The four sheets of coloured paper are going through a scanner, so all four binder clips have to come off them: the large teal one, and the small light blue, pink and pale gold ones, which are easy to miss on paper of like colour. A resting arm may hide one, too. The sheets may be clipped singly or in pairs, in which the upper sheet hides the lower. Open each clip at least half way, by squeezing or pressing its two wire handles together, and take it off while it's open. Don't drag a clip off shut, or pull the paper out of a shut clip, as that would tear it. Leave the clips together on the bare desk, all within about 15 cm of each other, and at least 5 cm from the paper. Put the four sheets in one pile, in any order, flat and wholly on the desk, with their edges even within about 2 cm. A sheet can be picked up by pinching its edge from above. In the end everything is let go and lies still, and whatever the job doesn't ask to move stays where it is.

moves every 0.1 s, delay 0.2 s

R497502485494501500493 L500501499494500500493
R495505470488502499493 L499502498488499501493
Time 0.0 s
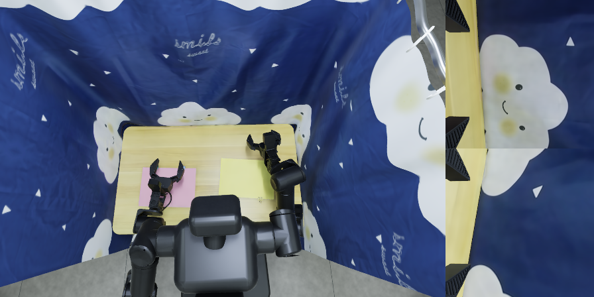C573 R545788360484558580598499520108e570782242 L431789328510525596599501490108e417766180

R497499475491503499494 L499495499490499502494e478500509
R501504467487504498491e531489516 L500494499490499501489e476504514
R500505458484504499493e538485513 L500498498488500501492
R500505458483504499495e545481509 L499494500490500501494
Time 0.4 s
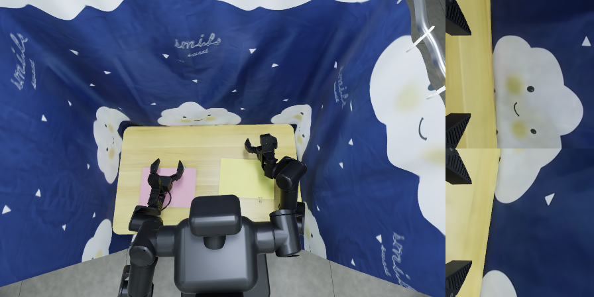C573 R542789352486566574598501518101e573781246 L431792326508540591600500491101e413767183

R500509453481504498491e553475507 L497494501490499502490
R499512451480503497493e569460507 L497495501489499502492e501528546
R497512463485501497494 L497492503491499501494e503526548
R497509468488501497491 L494493503491498502490
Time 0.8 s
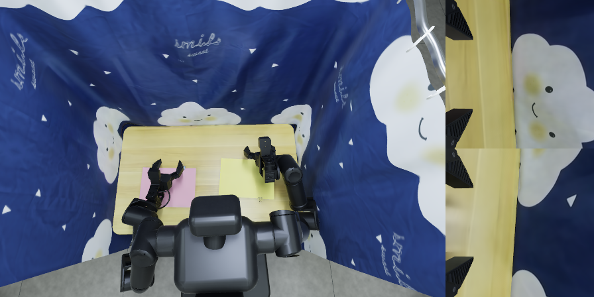C573 R540790338489579561599505512092e588774249 L431793324508558581600499491091e411774194

R494507466487502498493e545450517 L494495502489498502492
R496505470489501497495e536454518 L493493505491498502494
R497505470489501497491 L491500500486498502490e430475537
R495505466488502499493 L492502497482498501492e417459536
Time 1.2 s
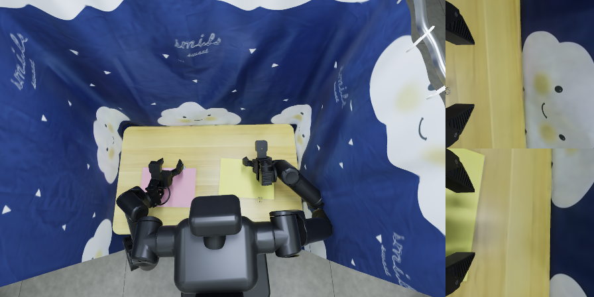C573 R538793324492589544600505508083e608756254 L432792324506568573600499492082e409781214

R496504471490501499494 L491506495482498502494e426455531
R496504471489501498491e510470519 L491508495483498503490e442454530
R495504468488502498493e507469522 L497505496485499502491
R496502473490501498495 L499503498488500502493
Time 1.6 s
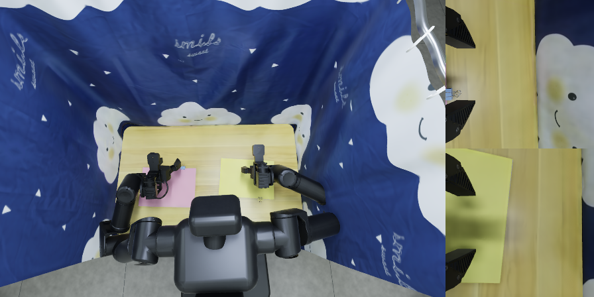C573 R536796311494596528600505504075e614744260 L430792323504581559600499495073e384769227

R495503472490501499491 L499502499488500501490e473462527
R495504468488502499492 L499501498487499501492e474457529
R496503471489502499494e499486514 L496501499489499502494
R496503472490502498491 L499501498488499501490
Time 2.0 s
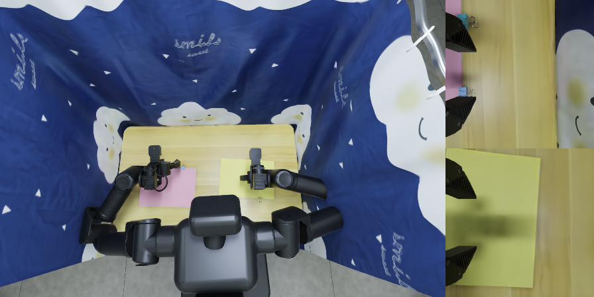C573 R534797298496599511600504500067e616736266 L430793321503591541600499496062e372754238

R495503471489502498493 L499501498488499501492e490469527
R494503472490501499495 L497500500490499502494e492469524
R497502485495501500500 L498500501494500502500
R497502487495501500493 L498500502
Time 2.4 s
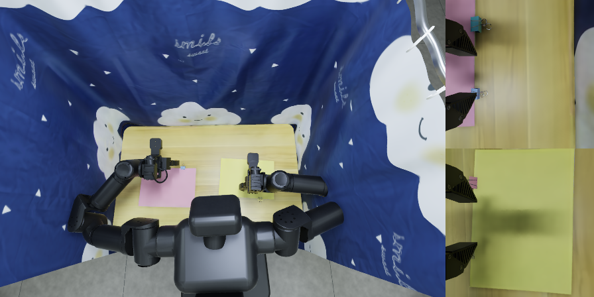C573 R532799285498600495600502496058e615733271 L430793320501597525600499498053e367743248

R497502486494501500493 Le496488502
R497501486495500500494 Le494484501
R498502488496501499500e498494507
R498501490497501499500e498492508
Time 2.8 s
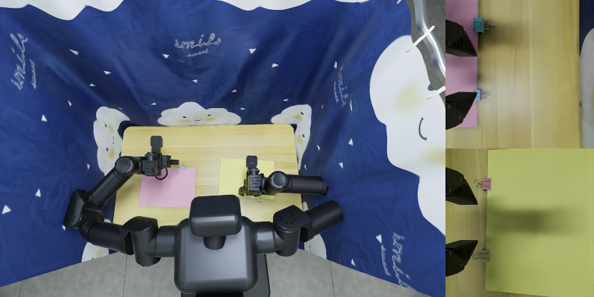C573 R530799279498599487600501495051e614733273 L429793320500598521600500498052e366738251

R499500494498500500500
R499500493497500500500 Le495484501
R499501493497500500500 Le495482501
R498502493497500500500 L498499500
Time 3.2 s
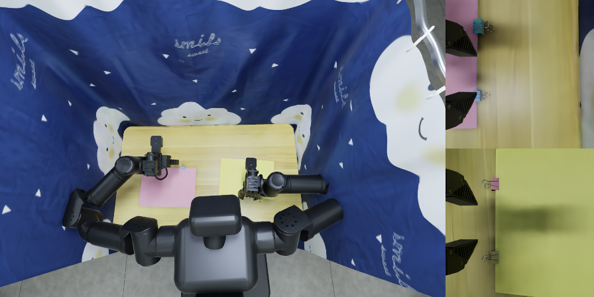C573 R530800275498598482600500494050e613731275 L430793320500598521600500497052e365736251

R499501494e499494506
R500501497e499492505
hold
hold
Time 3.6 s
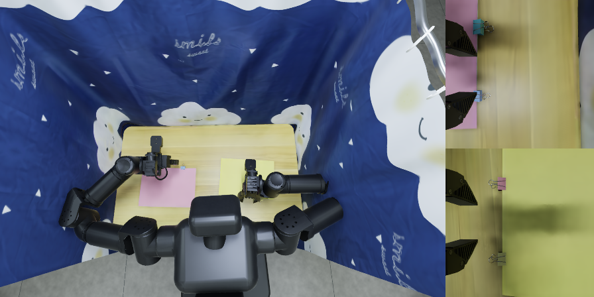C573 R529800273498598479600500493050e613731276 L429793320500598521600501497052e364733251

hold
hold
hold
hold
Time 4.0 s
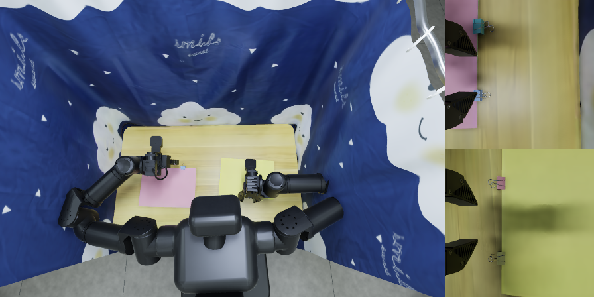C573 R529800273499598479600500494050e613729276 L429793320500598521600501497052e364732251

R513503498500500500486 L487506497500499500490
R526507496500500500486 L474512493500499500490
R530508494500501499489 L470514492499499501492
R530508493500501499482 L470514491499499500487
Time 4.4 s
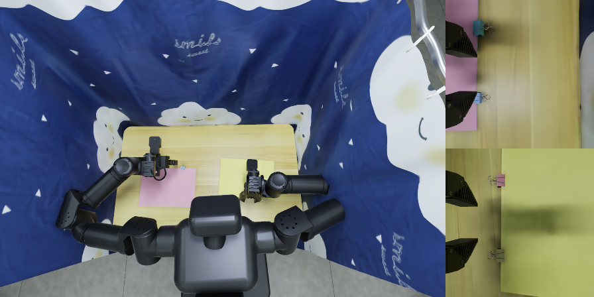C573 R532801273498598480600501494043e615727273 L426795319501598522600500498047e363730249

R530508493499500499484 L470514491500500500489
R528508494499500499489 L470513492500499501492
R517505497 L484508494
R507502498 L486507494499500501490
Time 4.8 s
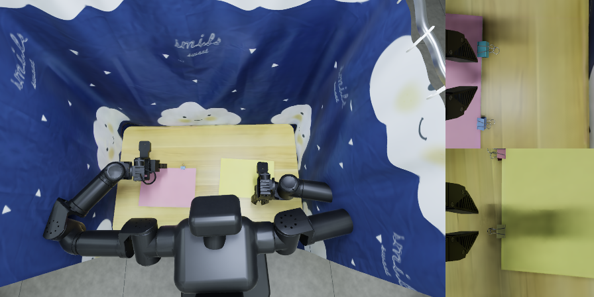C573 R544804270498598479600500494024e622720261 L414800317500597522600500498034e360720240

L487508495499500500490
L485508495499499500493
L488506496
L490505496
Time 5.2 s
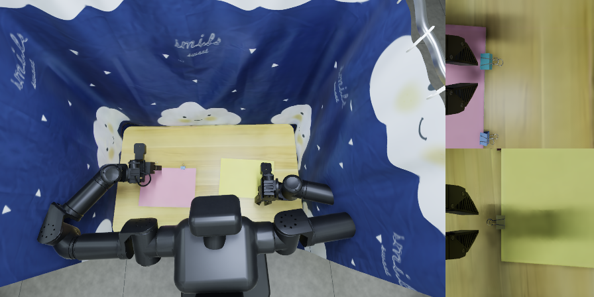C573 R547805270499598479600500493022e623718257 L408803315500598522600500498025e359716237

L493505497
L493504497
L493504497
L492504498
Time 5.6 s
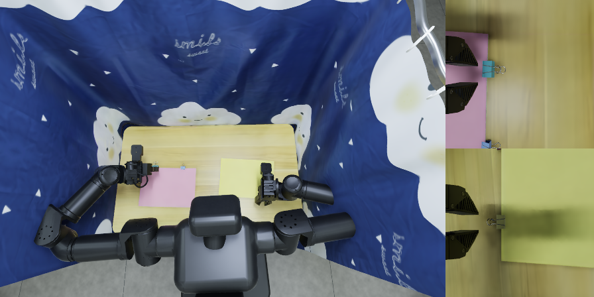C573 R547805270499598479600500494022e623718257 L405804314500598522600500499024e359713235

L494504498
L497502498
L499501498
hold
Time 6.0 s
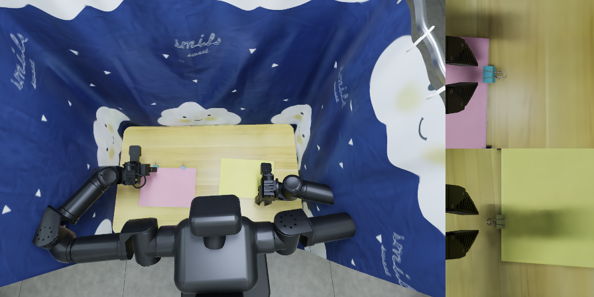C573 R547805270499598479600500494022e623718257 L402805313500598522600500499024e359712234

hold
hold
R500510503500499500484
R500519505500498500484
R500520502499499500487
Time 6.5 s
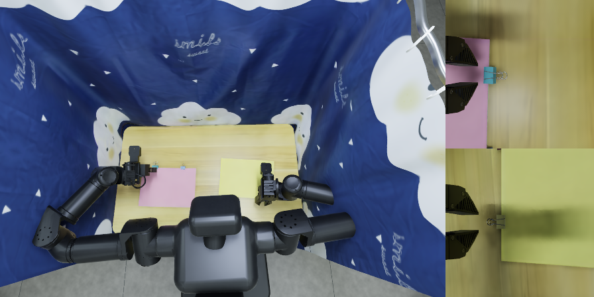C573 R547806270499598479600500494020e623718258 L402806313500598522600500499024e359711234

R499517499
R499514497
R499512496
R499509497500500500505
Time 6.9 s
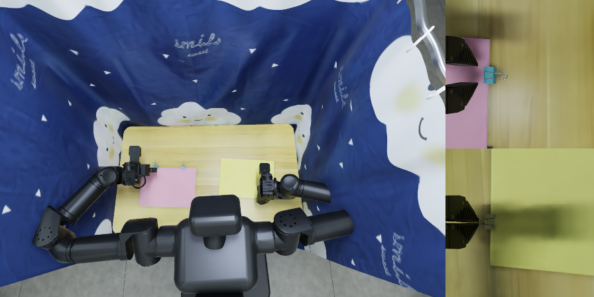C573 R547813271499598479600500495001e622721260 L402806313500598522600500499024e359711234

R499506498500500500505
R499503492
R499502487
R499501481
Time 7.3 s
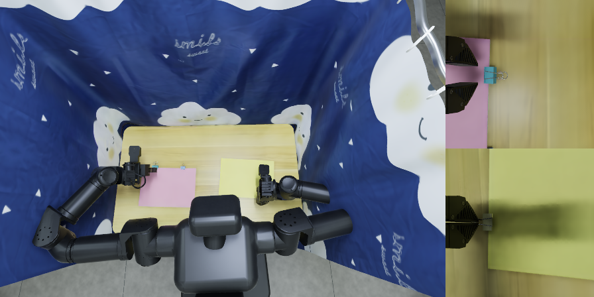C573 R547816270499598480600500495001e622723260 L402806313500598522600500499024e359711234

R499501479
R500494486
R501486494
R500489502500500500528
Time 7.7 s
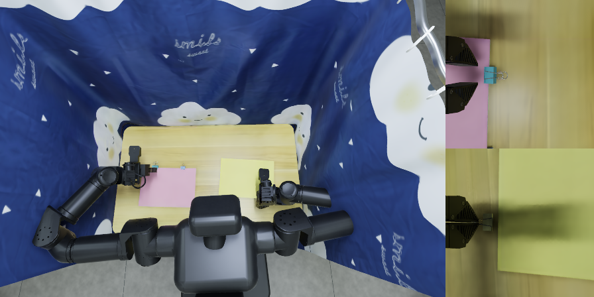C573 R547816265499598480600500495001e623722258 L402806313500598522600500499024e359711234

R499496504501500500528
R499499502500500500521
R499499502500500500507
R499499502
